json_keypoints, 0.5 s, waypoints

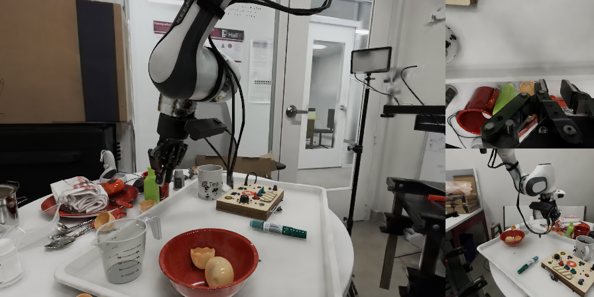R 713 2 119, 24 0 -97, 0 100 0, 23. Camera 344 485 306, 39 -90 -18, -92 -40 2
{"arm": {"points": [683.9, 1.9, 235.5, 712.7, -19.1, 119.0, 712.9, 23.6, 119.1]}}

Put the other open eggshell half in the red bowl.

{"arm": {"points": [758.5, -40.9, 215.6, 788.2, -63.7, 99.6, 792.7, -21.0, 100.2]}}
